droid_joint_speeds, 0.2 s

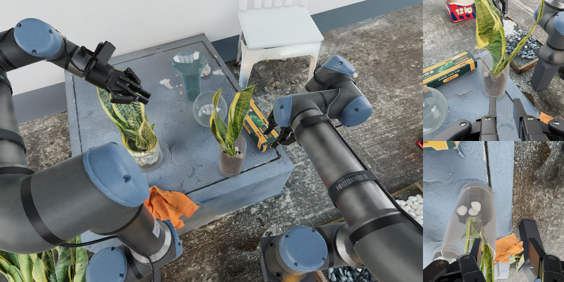R joints -87 -75 -117 -83 120 78, 347 -256 553, -11 49 -87, -97 -22 0, 52. L joints -66 -93 -81 -136 51 141, 443 143 708, -20 -78 -60, -97 24 2, 20. Camera -104 -25 1251, 55 -3 -83, -10 -99 -3

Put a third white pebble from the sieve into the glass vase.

done
